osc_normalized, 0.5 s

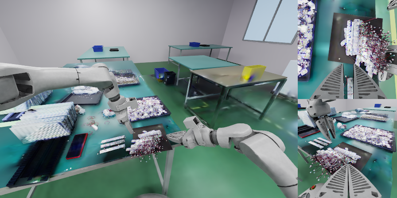R 355 -86 87, 54 61 -58, 75 -66 0, 0. L 420 132 73, 8 -25 -97, -96 -30 0, 28. Base. Camera -115 26 598, 87 0 -50, 0 -100 0

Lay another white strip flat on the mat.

[0.000, 0.000, 0.000, 0.000, 0.000, 0.000, 1.00, 0.046, -0.669, -0.041, 0.000, -0.011, -0.058, 0.54, 0.000, 0.000, 0.000]
